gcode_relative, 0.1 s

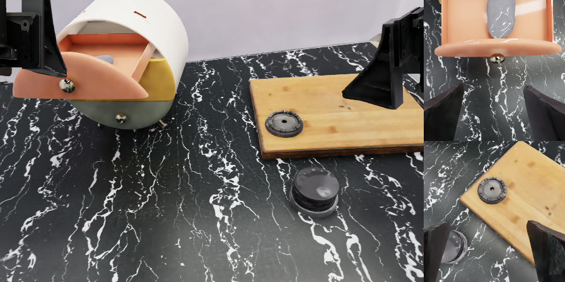R 314 -245 193, 75 55 -36, 59 -81 -2, 89. L 300 199 269, 77 -15 -62, -20 -98 -2, 70. Camera -49 4 433, 73 -3 -68, -10 -99 -6

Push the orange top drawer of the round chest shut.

T1 G91 G1 X0.0 Y0.0 Z0.0 A0.0 B0.0 C0.0 S88.8
T2 G91 G1 X4.6 Y-0.5 Z-15.3 A-1.0 B-4.2 C0.2 S69.7
